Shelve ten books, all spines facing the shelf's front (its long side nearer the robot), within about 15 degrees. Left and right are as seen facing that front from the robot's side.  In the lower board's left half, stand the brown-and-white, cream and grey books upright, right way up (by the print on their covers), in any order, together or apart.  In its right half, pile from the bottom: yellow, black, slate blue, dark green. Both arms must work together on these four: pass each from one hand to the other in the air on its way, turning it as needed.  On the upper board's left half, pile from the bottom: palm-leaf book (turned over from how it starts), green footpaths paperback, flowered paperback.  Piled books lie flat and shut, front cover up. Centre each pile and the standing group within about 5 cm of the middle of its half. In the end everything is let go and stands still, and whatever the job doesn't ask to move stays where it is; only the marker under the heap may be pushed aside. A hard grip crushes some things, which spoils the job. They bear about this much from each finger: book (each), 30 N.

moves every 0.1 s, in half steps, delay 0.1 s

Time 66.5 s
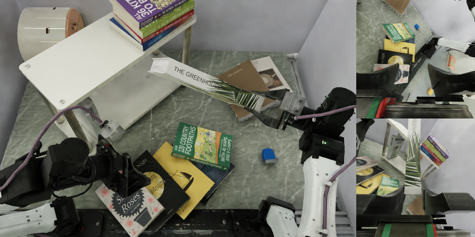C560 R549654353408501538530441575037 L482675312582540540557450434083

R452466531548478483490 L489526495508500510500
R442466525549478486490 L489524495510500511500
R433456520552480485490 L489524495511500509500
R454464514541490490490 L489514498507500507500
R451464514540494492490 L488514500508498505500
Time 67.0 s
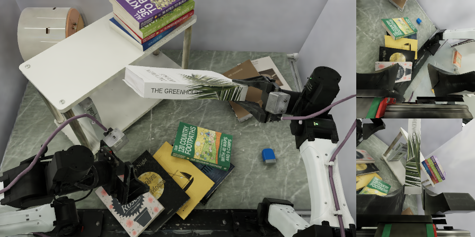C560 R537647356401501517510421561037 L481681310581545538557456431083

R447470517538494493490 L490512501508498505500
R451472519534496495490 L491514499508498505500
R440466517536494494490 L491514499507498507500
R439468514536496494490 L490514501507498507500
R440466517535498496490 L490512501508498505500
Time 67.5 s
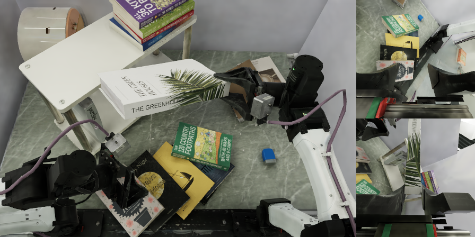C560 R525642354400501504500410545037 L480684309580547538558460429083

R433470517537496497490 L488516500508500505500
R432476519536496499490 L488516500508500505500
R437478522534498498490 L490512501507500504500
R430480529533500500490 L491512499507498504500
R428482533533500500490 L491512499507498507500
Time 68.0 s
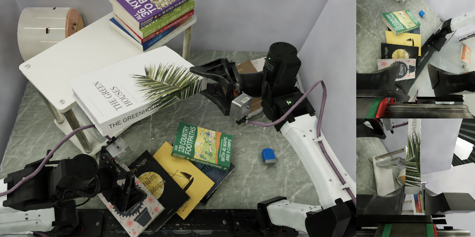C560 R510636354400503492495403526037 L479688308578549538558463427083

R421484536532498501490 L491514499507500507500
R441488534525502501490 L491510504507498504500
R445494543524504503490 L491512504507498504500
R444494552524506503490 L490512501507498504500
R431488561527504505490 L490512501508498505500
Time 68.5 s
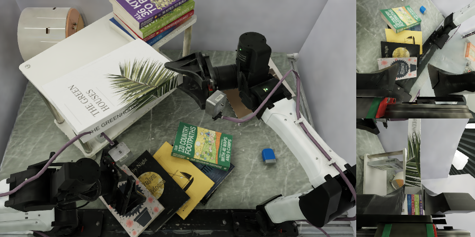C560 R496636357401505484493401514037 L479691307577551537558467426083

R447488552525506506490 L492508502507498504500
R455490557524508508490 L491508504507498504500
R467484557524512508490 L491508504507498504500
R466474562524512510490 L491510504507498504500
R470476559522512509490 L492510502507498504500
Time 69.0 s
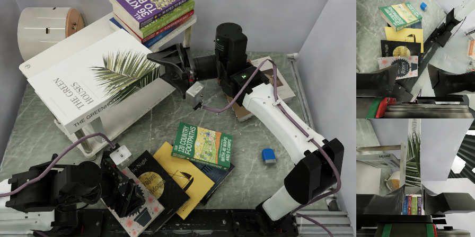C560 R485637367402505483494400505037 L478693306576553537558470424083

R474482550518510509490 L491506504508498503500
R481480538516510508490 L492502505506498501500
R485480528515508507490 L492500505506498501500
R488482523513508506490 L495500504504496500500
R488486523511508505490 L495500504
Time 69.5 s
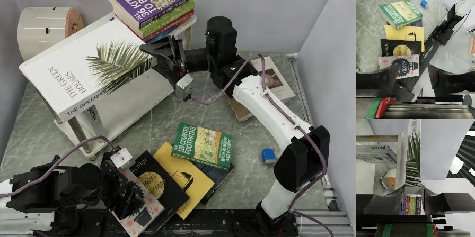C560 R481638373401504484495400501037 L478694306576554536557471423083

R488492523508508505490 L496502502504498500500
R485494524507508504490 L496502502
R485494524507508504490 L496502502
R489490521508508505490 L496498502
R494484517508508505490 L495496504
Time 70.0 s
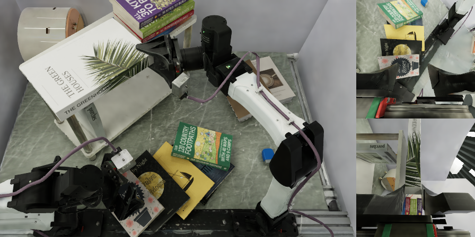C560 R479640375402505483495400501037 L478695305576555536557472423083

R499482516508510505490 L495496504
R500480514508510505490 L495496504
R500480514508510505490 L497496505
R501482513508510505490 L497498505
R501482510507508504490 L498500503
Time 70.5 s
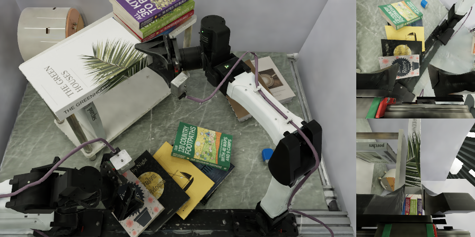C560 R478640376401504484496400500037 L477695306576553537557473423083

R500488507505506503490
R501492503
R500494500
R501496498
R502498497
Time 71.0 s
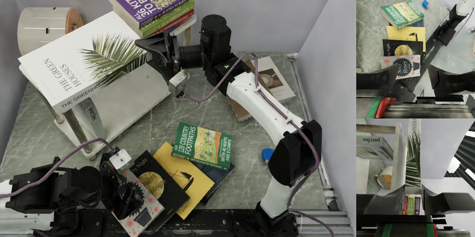C560 R478638377401503487497400497037 L477695306575553539558473423083

R502498497
R502498497
R502498497
R500498496
R500498496
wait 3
R491504504501498498490
R480512509504496498490
R475524513504496498490
R473548521
R478568524498498496490
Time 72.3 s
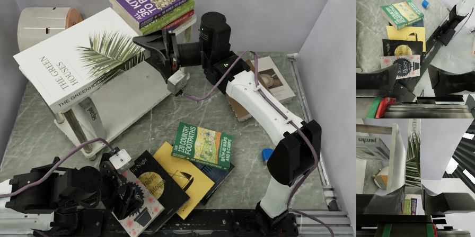C560 R477636376401502486498400495037 L477695306575553538558473423083

R483570523
R491564518498500496490
R492560516
R492554514498500496517
R492554514499500497517
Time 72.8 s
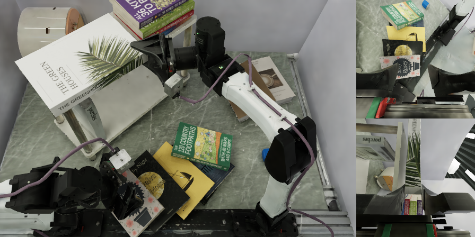C560 R475641378401503485498400496037 L477695306575553538558473423083

R493558515498500496529
R494564513494500494515
R494560510494498494510
R493554507494496494500
R511548502496496495500
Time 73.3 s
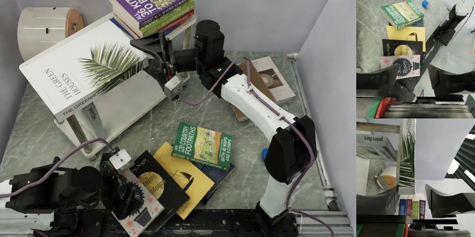C560 R475643378401502486498400495067 L477695306575553538558473423083

R526548495494496494500
R525548494494496494500
R533532488498496496500
R539516487
R543516484
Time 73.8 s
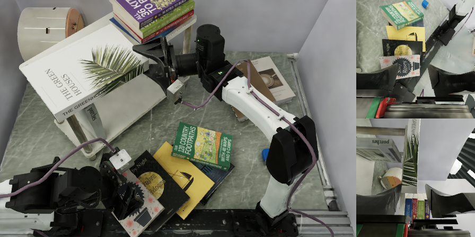C560 R478646377401503484497400497067 L477695306575553538558473423083

R532522490
R528526494
R524530496496500495500
R528528496
R529526495
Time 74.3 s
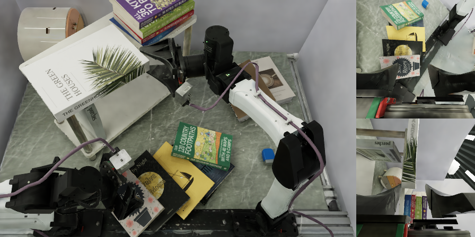C560 R482646375401503484498400496067 L477695306575553538558473423083

R529528495496500495500
R525532497496500495500
R520532498494500494500
R515532498494498494500
R513530499494498494500
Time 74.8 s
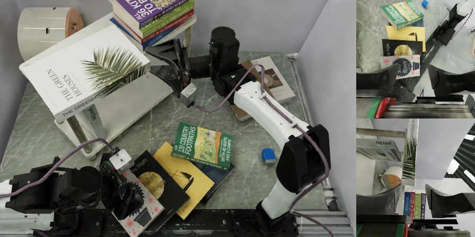C560 R484645374401503485498400495067 L477695306575553538558473423083

R512530500496498495500
R512528500496498495500
R510528499495498497500
R509528501493500496500
R506524499493500496500
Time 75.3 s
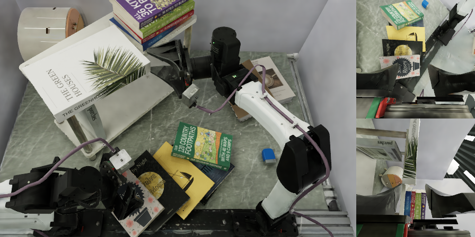C560 R486647374401504485497400495067 L477695306575553538558473423083

R500512500
R500506500
hold
hold
hold
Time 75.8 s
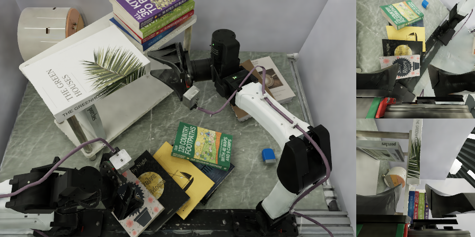C560 R486649374401505485495400497067 L477695306575553538558473423083

R481502488499510497490
R463502477499520497490
R445500459500526496481
R434494447500526496481
R436490451499528497481
R442494461498530496481
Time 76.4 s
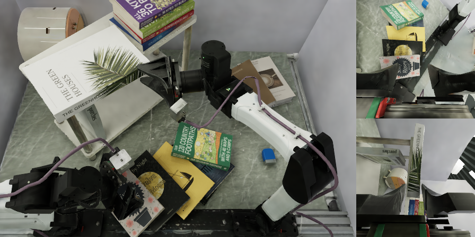C560 R478649365401508490493400496041 L477695306575553538558473423083

R442500464496532495481
R440500460496530495481
R440500456495522497490
R443498452496512500490
R455500486496510500490
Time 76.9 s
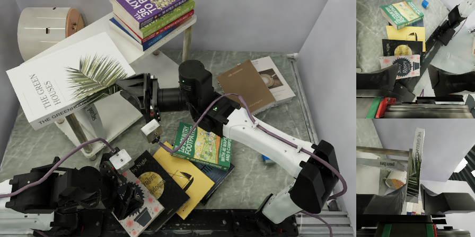C560 R467649353401511500489401496037 L477695306575553538558473423083

R461498513496508500490
R462496538497508501490
R455498545496506502490
R454498547
R458496549
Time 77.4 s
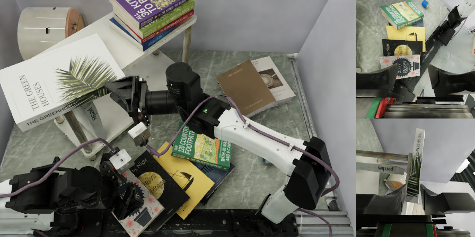C560 R460649353401512500488401497037 L477695306575553538558473423083

R459496550
R465496549497506501490
R470496545
R479496534
R481496531
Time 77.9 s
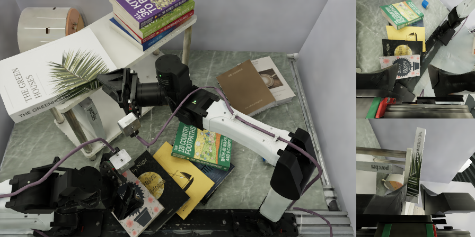C560 R455649358401512501488401497037 L477695306575553538558473423083

R482496529
R477496533
R476496535500504504490
R476496535500504504490
R480496532500504504490
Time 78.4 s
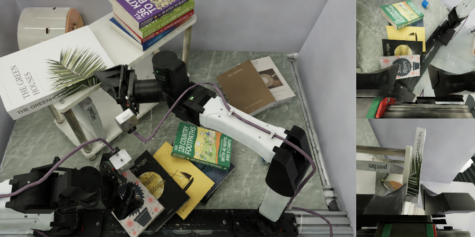C560 R454649360401513500487401498037 L477695306575553538558473423083

R481496531501506506490
R482496529501506506490
R483496527501508506490
R483496527501508506490
R483496527501508506490
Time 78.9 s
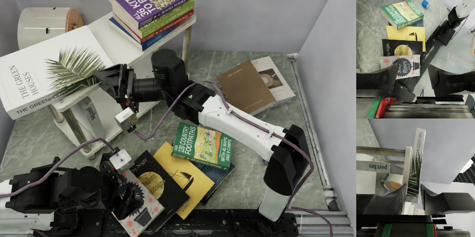C560 R453649360401513499487401498037 L477695306575553538558473423083

R486496527501508506490
R491496522502508504490
R497494517502506504490
R501492513502506501490
R504492509502506501490
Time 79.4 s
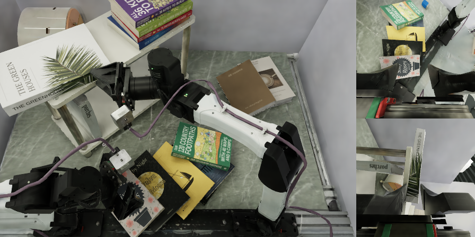C560 R451649362401511499489401499037 L477695306575553538558473423083

R504492509502506501490
R505492508502506501490
R505494508
R505494508
R506494506
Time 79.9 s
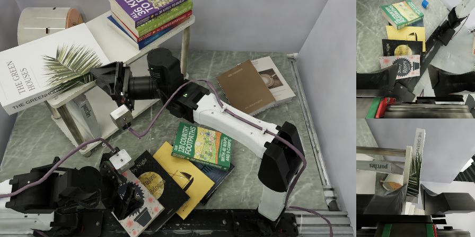C560 R451649363401511501489401499037 L477695306575553538558473423083

R505494503
R503494502
R503494499
R503494499
R503494499
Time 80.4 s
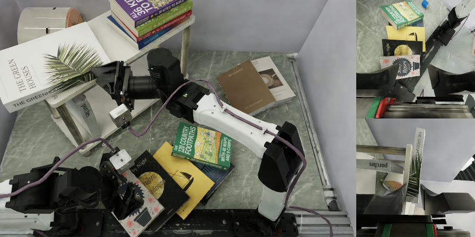C560 R451649364401511502489401499037 L477695306575553538558473423083

R501494498
R501494498
R501494498
R501494498
R501494498
R501494498
R502494497502498501507
R503494495
R512494489502498501517
R518492483503500502516
R531496465499500502519
R541512445494496499507
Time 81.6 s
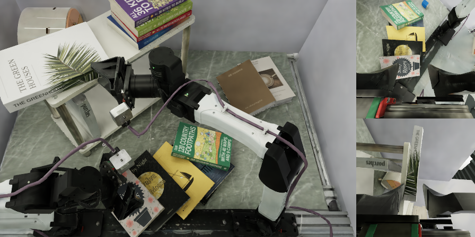C560 R452647365401509505490400497053 L477695306575553538558473423083

R555532431480492495509
R564546424468490492505
R557552432461488490500
R558568449453490489505 L493502500500504504500
R558584461443492486505 L485504502500506507500
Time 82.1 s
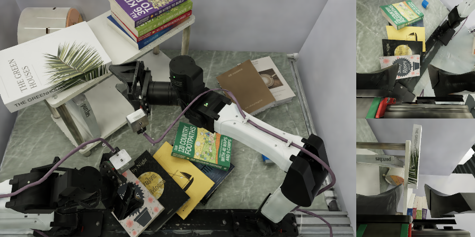C560 R466646361401509512492400504064 L477695306576553538558473423083

R542590463447490483500 L485504502500506507500
R544594464441488485505 L475494517502502508494
R546596460437488484505 L466484528505498508494
R535590456445486487500 L471484527504496505495
R539594456440486486505 L466482524506498506493
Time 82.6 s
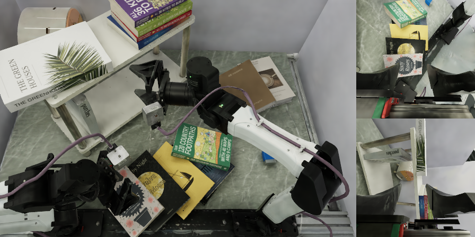C560 R476654365403514517490404524072 L473695309573556540561474425078

R541596453436486489500 L465486523505500508493
R533590450444484488500 L469488519503500507495
R540594454439488488500 L466482524504496505493
R541594450435488490500 L465482518505500508493
R531586446441486492500 L471484513504500505495
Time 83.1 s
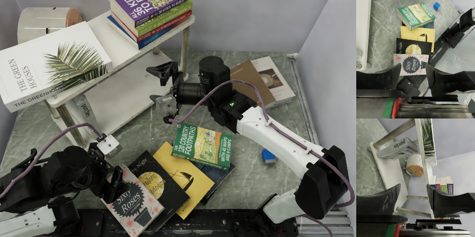C560 R485662369404520520491411544076 L468692315569557545566477429067

R539594449437488491508 L467482519506496506493
R540596447433488494508 L464484516506498506494
R551604449426490494508 L457480523505494508489
R558610449422494493500 L454476525506492506493
R555606445419494497500 L458478518506496506489
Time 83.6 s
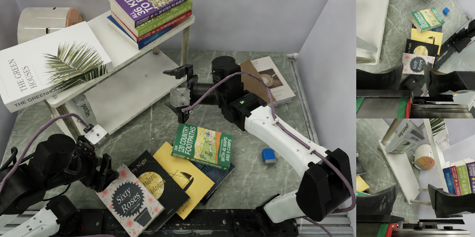C560 R497671373406527523494424565085 L460688321562557554574481436054

R554606440418494499500 L461480513505498508493
R554604437419494501500 L462482512505498508489
R550602435418496503500 L465482511505500508493
R527584430431490504500 L480490506503504507495
R518580429433490505500 L482492506501504506493
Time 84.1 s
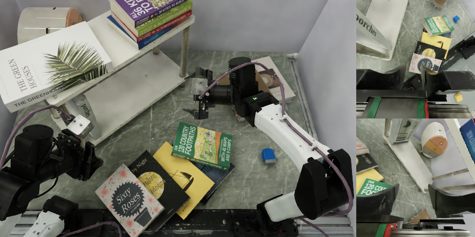C560 R513684376410535526505449586086 L449684327551556565583486446040

R514578429435488506500 L486492503501506506493
R516580432434490508500 L482488506502502504495
R507576432441488508500 L488490504
R500572429443486509500 L494492501501506503494
R496564427447486509500 L494494501499506502494
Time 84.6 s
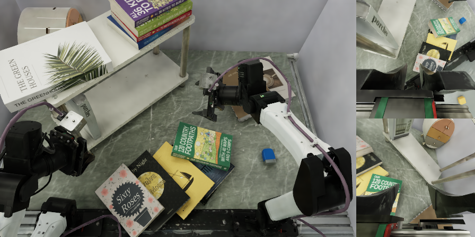C560 R519689377411538526510461592086 L446682328548557567585489448032

R497560430447486509500 L493492503499504502495
R496558431449486510500 L493494503500502500500
R492558429450486511500 L497494501
R491554431452486513500 L497494501500504500500
R491552431452486513500 L494492501500502500500
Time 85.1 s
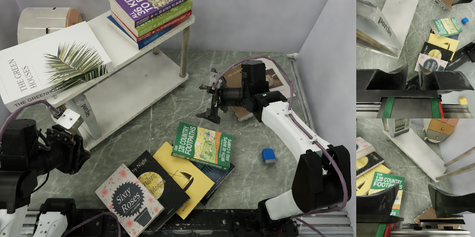C560 R523693377412540526514471595086 L443682329546557568586491450027

R488550432455486512500 L497494501
R482546430457484513500 L500496500
R478540430459482512500 L503498499
R476538429462482512500 L507498497499506497500
R475538430462482512500 L506496499499506497500
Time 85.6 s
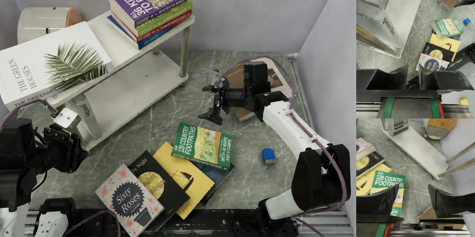C560 R524694377412541525516475595086 L442681330545557569586491450027

R477536431464482513500 L506496499
R478530437467482512500 L506498499
R480518450476484511500 L506498499
R482502465486486510500
R485492479495490508500
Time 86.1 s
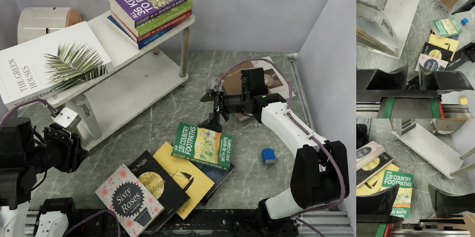C560 R523700371411542516513489599086 L443681330547557568585490449027

R489490488499494506500
R493492496
R499494502
R501496503
R501498506
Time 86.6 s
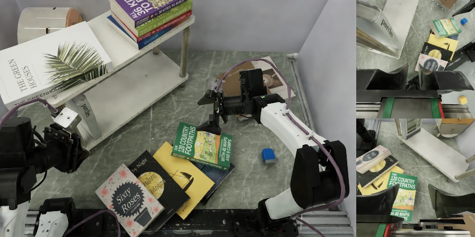C560 R522699368409539511509493599086 L443681329547557567585490448027

R501498506
R501498506
R502498504
R501498506
R502498504
R502498504
hold
R521514504488508500500 L483494508503492502494
